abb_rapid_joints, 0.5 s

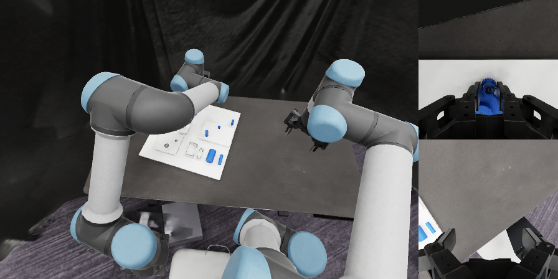R joints -205 -116 116 -89 -90 17, 330 -253 307, -2 1 -100, -66 -75 1, 85. L joints -201 -51 85 -124 -90 -6, 692 124 38, 0 0 -100, -27 -96 0, 22. Camera -87 49 963, 52 0 -85, 4 -100 3
T_ROB_R: MoveAbsJ [-204.8,-115.7,116.0,-89.0,-89.8,16.7], vmax, fine, tool0;
T_ROB_R: g_MoveTo 85.0;
T_ROB_L: MoveAbsJ [-201.0,-51.0,85.3,-124.1,-90.1,-5.7], vmax, fine, tool0;
T_ROB_L: g_MoveTo 22.4;

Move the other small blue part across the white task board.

T_ROB_L: MoveAbsJ [-201.1,-52.8,84.4,-122.2,-90.1,-5.7], vmax, fine, tool0;
T_ROB_L: g_MoveTo 26.2;
